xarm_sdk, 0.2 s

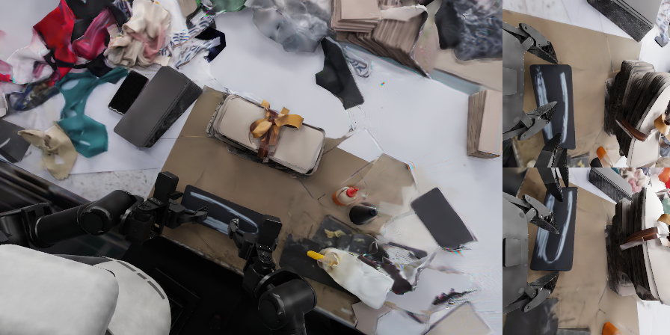R 319 -153 58, 40 32 -86, 28 -94 -21, 92. L 284 36 59, 48 -16 -87, 7 -97 22, 92. Camera 312 -164 1042, 16 11 -98, 53 -85 -1
right.set_servo_cartesian([319.5, -152.5, 58.0, -166.0, -27.4, 10.3])
right.set_gripper_position(850)
left.set_servo_cartesian([284.4, 36.3, 58.6, 166.0, -26.9, 10.3])
left.set_gripper_position(850)

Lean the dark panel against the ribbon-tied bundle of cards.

right.set_servo_cartesian([325.1, -148.4, 64.1, -165.8, -29.7, 10.6])
left.set_servo_cartesian([291.5, 31.5, 66.2, 165.1, -29.6, 10.2])
